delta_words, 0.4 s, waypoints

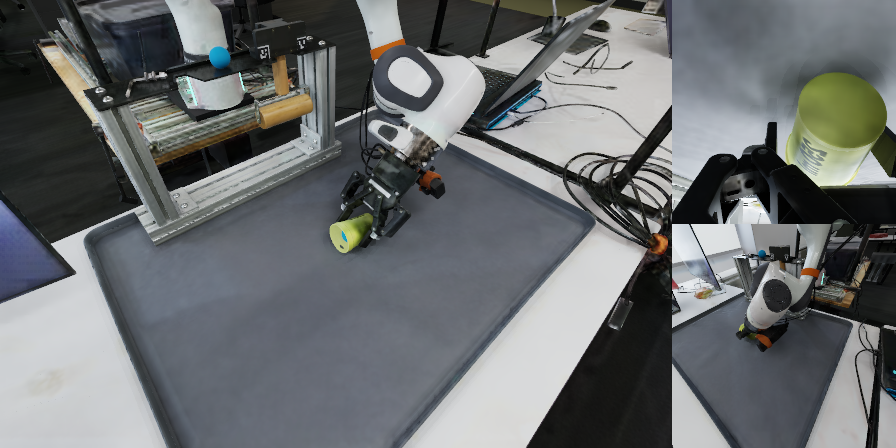R 37 460 422, -55 74 -39, 58 0 -81, 68. Camera 487, 1 72 69, 100 -1 0

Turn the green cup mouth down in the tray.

R right 1 tipaway 0 close 53
